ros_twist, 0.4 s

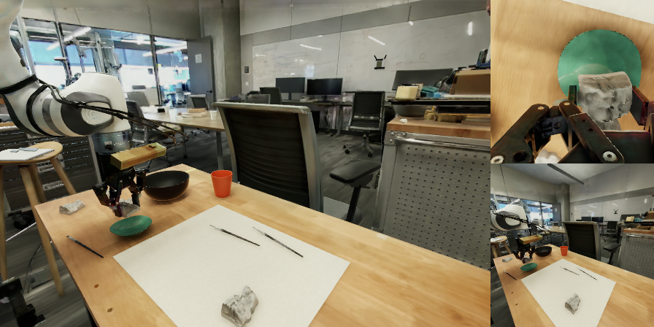R 462 177 69, 2 -1 -100, -97 -24 -2, 50. Camera 240 -468 387, 70 64 -31, 67 -74 -2

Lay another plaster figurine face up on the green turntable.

twist: {linear: {x: 0.012, y: -0.023, z: -0.013}, angular: {x: 0.00, y: 0.00, z: 0.11}}
gripper: {position: 0.009}
